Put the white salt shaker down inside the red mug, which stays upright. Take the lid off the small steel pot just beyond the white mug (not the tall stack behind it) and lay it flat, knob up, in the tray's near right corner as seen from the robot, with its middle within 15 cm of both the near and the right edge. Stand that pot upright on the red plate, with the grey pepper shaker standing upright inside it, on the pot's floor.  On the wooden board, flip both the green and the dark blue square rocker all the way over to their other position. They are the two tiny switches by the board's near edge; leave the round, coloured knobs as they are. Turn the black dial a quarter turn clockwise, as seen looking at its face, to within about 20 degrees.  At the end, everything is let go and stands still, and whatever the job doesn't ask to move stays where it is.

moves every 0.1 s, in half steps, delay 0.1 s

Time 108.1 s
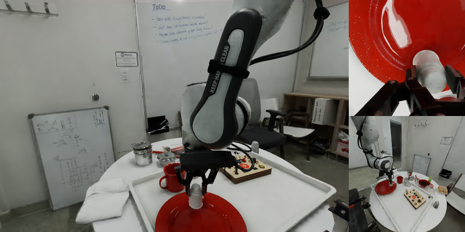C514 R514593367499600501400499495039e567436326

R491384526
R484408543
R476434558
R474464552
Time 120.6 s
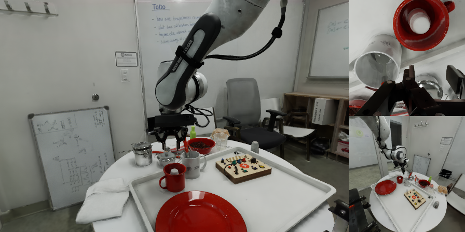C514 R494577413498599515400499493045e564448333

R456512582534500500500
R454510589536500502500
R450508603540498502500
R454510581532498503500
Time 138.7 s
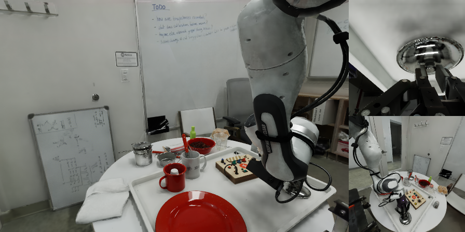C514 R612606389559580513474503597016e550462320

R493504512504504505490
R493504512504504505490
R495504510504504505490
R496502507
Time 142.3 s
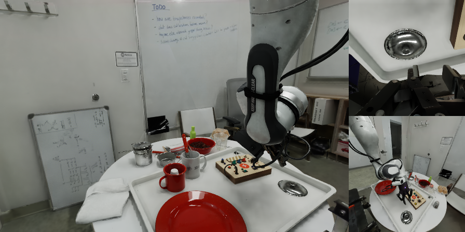C514 R597585396548587515483492598035e555441315

R408494505504516520500
R417498502503514516500
R411498504503514518500
R408498505504516520500
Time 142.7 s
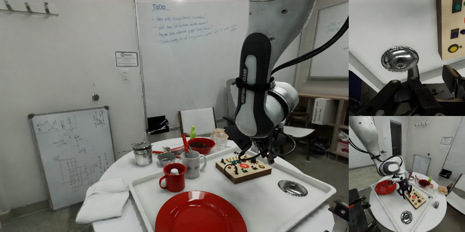C514 R587583398541590516489487599035e557438314

R398498508505516522500
R416498505501514518500
R414498505501514518500
R411498509502516520500
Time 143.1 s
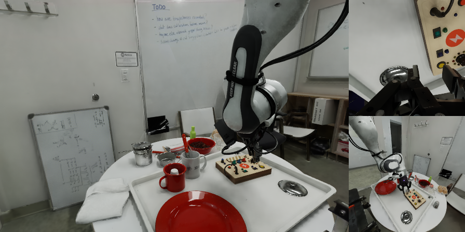C514 R575582400533593518496482598035e558437313

R399500510503518522500
R416502505500514519500
R414502505500514519500
R410500507502516520500
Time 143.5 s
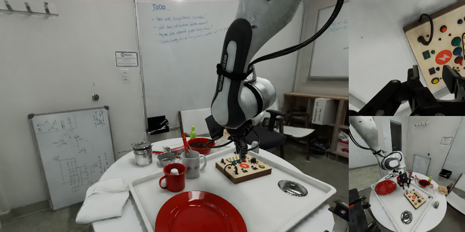C514 R563581403525595520505479598035e558436314

R399500510503518522500
R416502505501514518500
R412502506501514518500
R410504507502514520500
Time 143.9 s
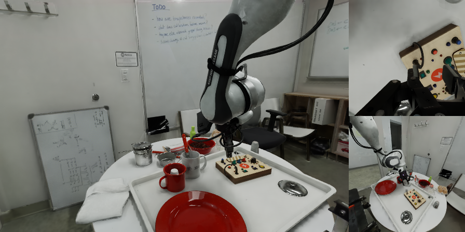C514 R552580405518596521512476596035e558436314

R399504510503516522500
R416506507503512518500
R413506510504512520500
R409508511506514519500
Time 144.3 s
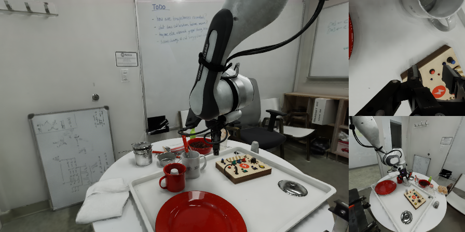C514 R539578408509597523521476595035e558436315

R399510512506516521500
R415514509505514517500
R414518512505514517500
R410522515506514519500
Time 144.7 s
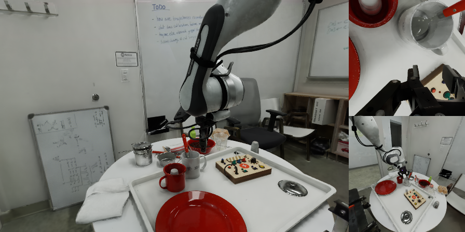C514 R527575410500597526530475592035e558437315

R401522518506514521500
R416524513505512515500
R412524512505512517500
R406524514506514519500
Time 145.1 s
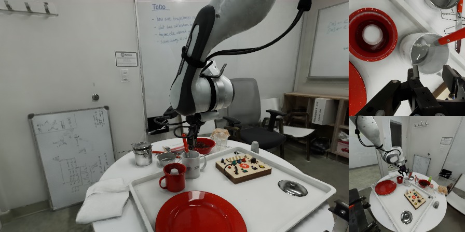C514 R516574413493595530538475589035e557440316

R395522513506516521500
R413526510505512517500
R412530514505514517500
R408536520506516521500
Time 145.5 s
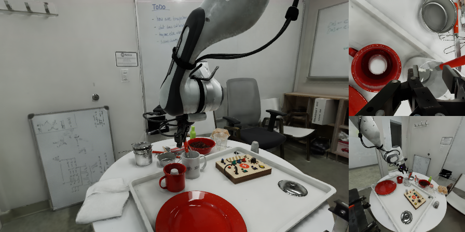C514 R504572416486593534546476586035e555444316

R397538527508518525500
R416540519506512519500
R423552530502510514500
R427562541502508512500
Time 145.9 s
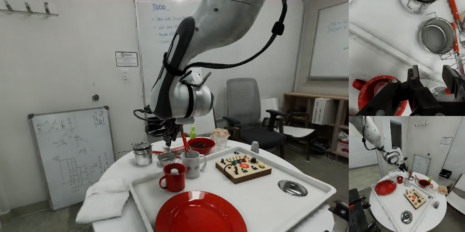C514 R493572420479590539554477581035e553450318

R428566545501508510500
R437578548500504506500
R447584545
R456582541
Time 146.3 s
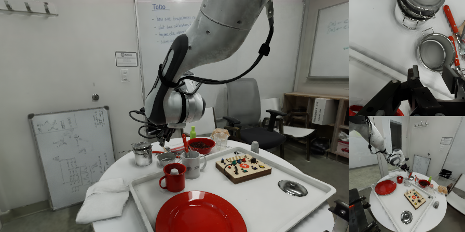C514 R487576427476588542558478579035e552459321

R461576535
R465562517
R467558510
R472554504
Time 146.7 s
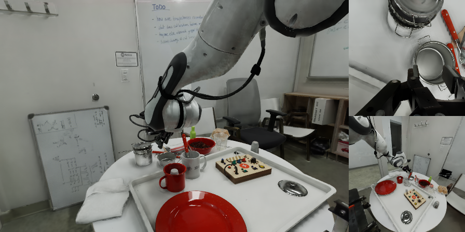C514 R484582435476587542559479578035e552470325

R473554502
R477552501
R481552500
R480552498e500566500
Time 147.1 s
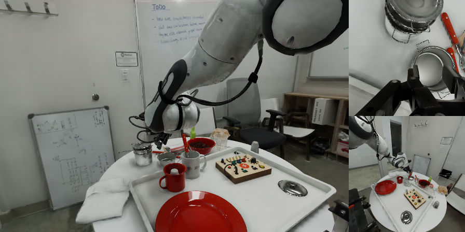C514 R482584438475587542559479578035e553475327

R482552495e502566499
R481550491
R478548484
R479544479
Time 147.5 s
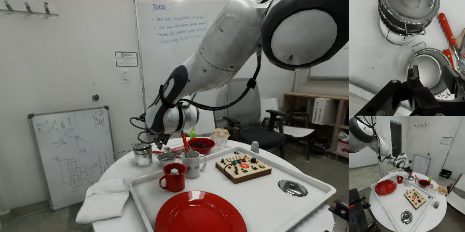C514 R483586441476587543558478578035e553480328

R480540477
R482538476494500500500
R484538476494500500500
R487532479
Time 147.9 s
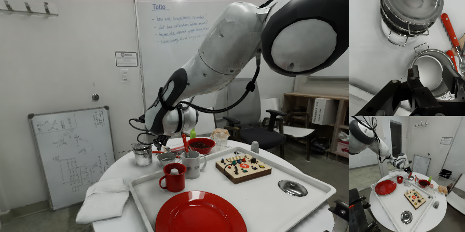C514 R481588441476588542558479579035e554482329

R491524486
R493512492
R496502495
R499496498
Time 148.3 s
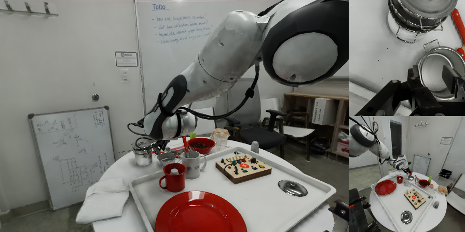C514 R480592438476588541558480579035e554485328

R502494499
R502494501
R504496499
hold
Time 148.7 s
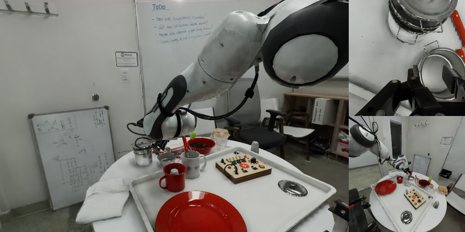C514 R480591439476588541558479579035e554485328

hold
hold
hold
hold
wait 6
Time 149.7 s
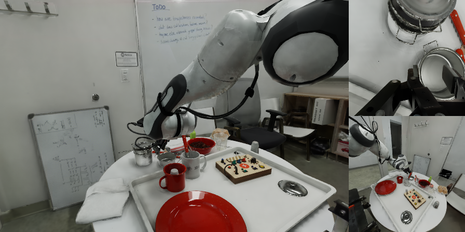C514 R480591439476588541558479579035e553485328

hold
hold
hold
hold
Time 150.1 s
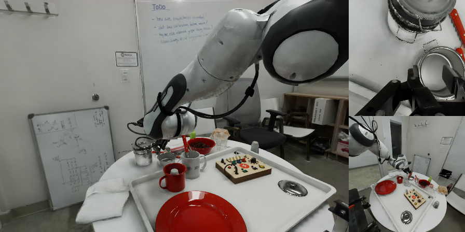C514 R480591438476588541558479579035e553485328

R498522501
R501542502
R499542504
R501550510502500501494
R496552514502500501494
R493544517503500503495
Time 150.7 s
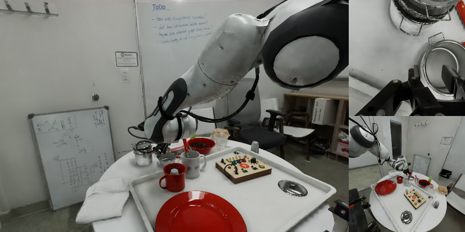C514 R482596436477589539558480579031e554487328

R491542519
R489538520
R489534518
R490528516
